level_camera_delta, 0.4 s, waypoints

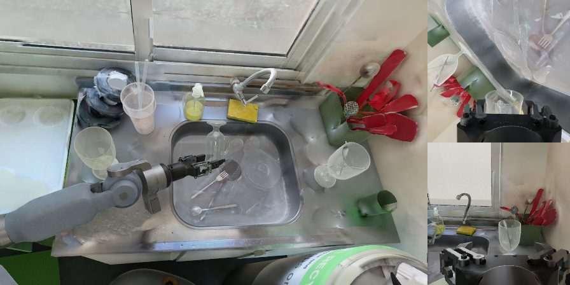R 537 590 19, -12 27 96, 99 -1 12, 103. L 153 804 332, 86 26 44, -48 71 52, 58. Camera 863, 16 89 43, 98 -18 0

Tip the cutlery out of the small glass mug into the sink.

L500499501467490484481
